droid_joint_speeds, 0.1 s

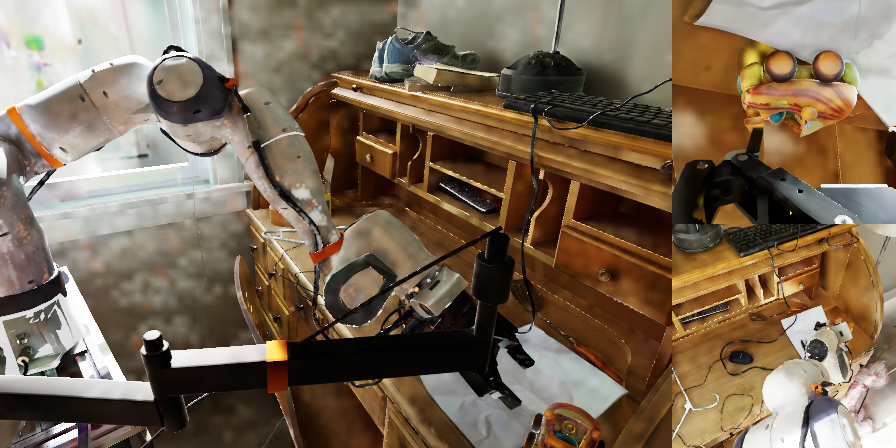R joints -13 65 -41 -95 7 195 43, 543 -628 259, 27 -75 -60, 94 33 2, 88. Camera 11 -854 751, 57 71 -41, 78 -62 0

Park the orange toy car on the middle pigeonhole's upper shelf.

[-0.05, 0.06, 0.01, 0.09, 0.01, -0.03, 0.02, 0.00]
